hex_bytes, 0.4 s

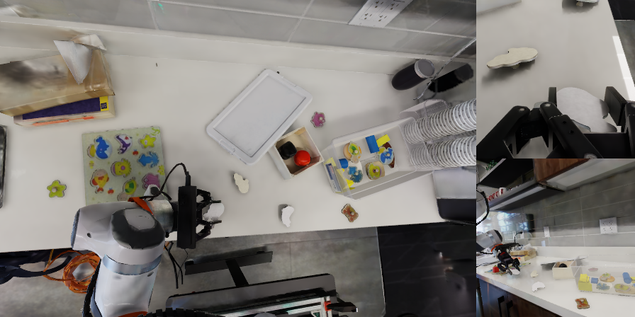R 48 655 -48, 80 60 4, 4 2 -100, 52. Camera 700, 16 97 17, 99 -17 0

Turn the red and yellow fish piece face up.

7C67096CE78D2858A8DFC
